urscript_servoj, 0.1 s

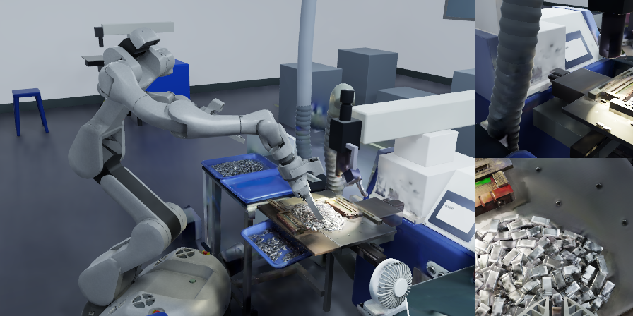R joints 16 -20 -64 -56 79 -59 -20, 730 -92 40, 46 16 -87, 33 -94 0, 7. L joints 127 -5 -8 -164 -5 16 -6, 348 261 191, 94 0 -33, 0 -100 -1, 119. Camera 955 -1619 811, -31 89 -34, 94 33 0
servoj([0.2769, -0.3570, -1.1241, -0.9701, 1.3847, -1.0287, -0.3444]) # right
rq_move(241) # right
servoj([2.2222, -0.0787, -0.1463, -2.8671, -0.0811, 0.2856, -0.1072]) # left
rq_move(2) # left

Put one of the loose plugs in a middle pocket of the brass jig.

servoj([0.2805, -0.3470, -1.1332, -0.9517, 1.3733, -1.0191, -0.3288]) # right
rq_move(238) # right
